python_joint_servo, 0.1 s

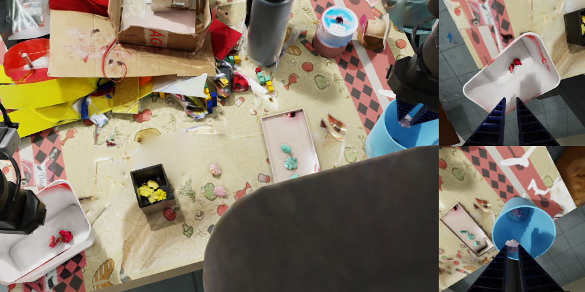R joints -54 -88 47 -112 -94 83 -14, 313 -326 166, 1 1 -100, -60 -80 -1, 17. L joints -57 86 -51 -119 89 84 57, 304 293 155, 0 0 -100, -30 -95 0, 18. Camera 101 46 836, 34 -10 -93, -27 -96 0
right.servo_j([-0.951, -1.544, 0.812, -1.952, -1.649, 1.451, -0.248])
right.gripper.move(0.017)
left.servo_j([-1.003, 1.493, -0.891, -2.078, 1.554, 1.471, 0.997])
left.gripper.move(0.018)

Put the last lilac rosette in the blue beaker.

right.servo_j([-0.851, -1.498, 0.874, -1.888, -1.550, 1.334, -0.296])
right.gripper.move(0.000)
left.gripper.move(0.019)
